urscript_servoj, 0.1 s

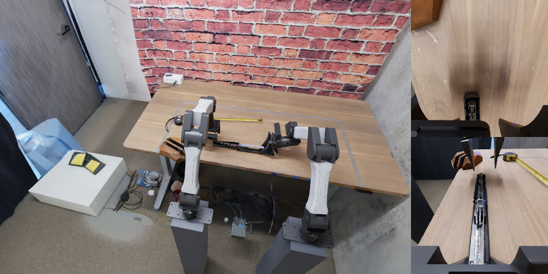R joints 8 130 87 -36 -66 -75, 414 -54 11, -4 92 -40, 100 3 -3, 34. L joints 0 119 98 -63 4 -90, 422 193 69, 10 -7 -99, 99 -1 10, 63. Camera -404 101 946, 67 13 -73, 19 -98 0
servoj([0.1371, 2.2672, 1.5263, -0.6277, -1.1492, -1.3169]) # right
rq_move(139) # right
servoj([-0.0067, 2.0780, 1.7073, -1.0955, 0.0641, -1.5691]) # left
rq_move(38) # left

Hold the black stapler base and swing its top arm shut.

servoj([0.1350, 2.2649, 1.5301, -0.6257, -1.1493, -1.3160]) # right
rq_move(255) # right
servoj([-0.0074, 2.1002, 1.7063, -1.0922, 0.0612, -1.5608]) # left
rq_move(40) # left
